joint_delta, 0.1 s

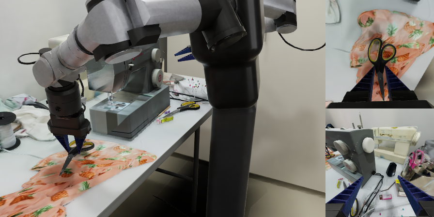R joints 52 -43 -29 -111 32 -44 -12, 242 -416 190, 89 37 -28, 38 -93 -1, 103. L joints -68 78 -83 -93 100 50 145, 385 293 67, 7 -25 -97, -99 -14 -4, 32. Camera -129 1082 586, 26 -88 -39, -96 -28 0

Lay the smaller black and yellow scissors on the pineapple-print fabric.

L515464492542499488507468
